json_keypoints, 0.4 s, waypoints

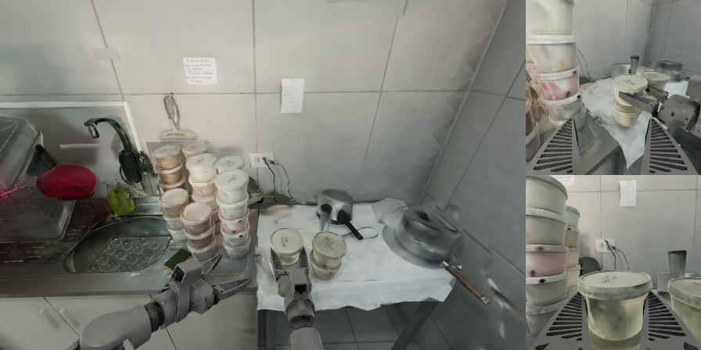R 420 -54 133, 100 6 -1, 6 -100 0, 100. L 314 123 172, 72 -58 -37, -63 -78 0, 119. Base. Camera -108 27 749, 87 0 -50, 0 -100 -1
{"right": {"points": [300.0, -61.5, 134.1, 416.1, 5.7, 133.2, 423.5, -113.9, 133.3]}, "left": {"points": [227.0, 193.3, 216.9, 270.1, 69.2, 172.1, 357.5, 177.7, 172.3]}, "base": [0.0, 0.0, 0.000]}

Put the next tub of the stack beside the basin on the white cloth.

{"right": {"points": [300.1, -60.7, 112.6, 416.5, 0.6, 112.4, 423.2, -107.2, 112.3]}, "left": {"points": [227.0, 193.0, 217.2, 269.8, 68.7, 172.4, 357.7, 177.7, 172.6]}, "base": [-0.2, 0.2, 0.000]}
